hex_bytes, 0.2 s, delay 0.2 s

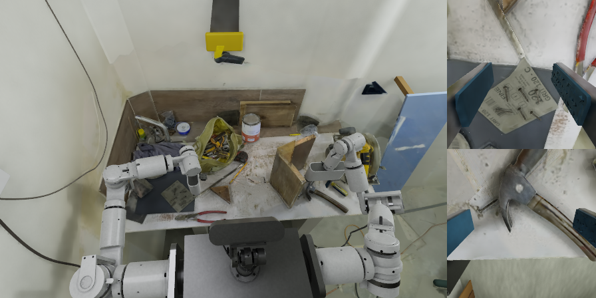R 437 1111 537, 0 100 -2, 100 0 5, 94. L -149 1103 528, 1 100 0, 16 0 -99, 56. Camera 1203, -1 83 56, 100 2 0

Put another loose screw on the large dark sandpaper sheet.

80080080080080080000081B8057F9800800800682
